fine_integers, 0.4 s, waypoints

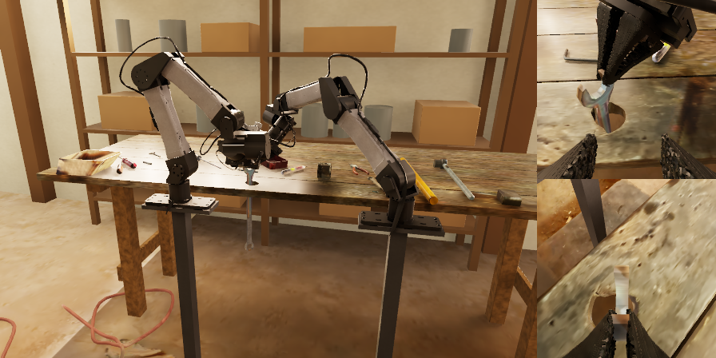R 252 149 71, -43 53 -73, 75 66 4, 9. L 149 131 105, 89 -5 -44, -6 -100 -2, 44. Camera -982 -178 435, 93 21 -32, 22 -98 0
25239,14868,7099,-9751,-22279,-4450,918,14919,13109,10494,26499,-972,16457,4437

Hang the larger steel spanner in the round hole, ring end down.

24692,14049,4356,-9645,-21934,-3801,0,14925,13115,10493,26501,-968,16459,4552
